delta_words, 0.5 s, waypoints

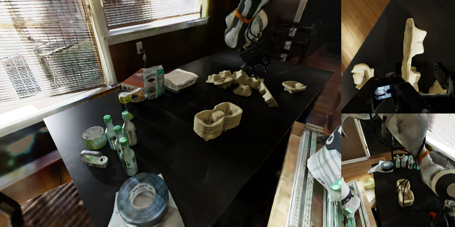R 463 367 838, 55 82 -13, -83 56 3, 52. Camera 540, -2 58 81, 100 4 0

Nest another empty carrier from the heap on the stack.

R right 22 down 41 away 31 tipaway 4 cw 2 tipright 5 open 1
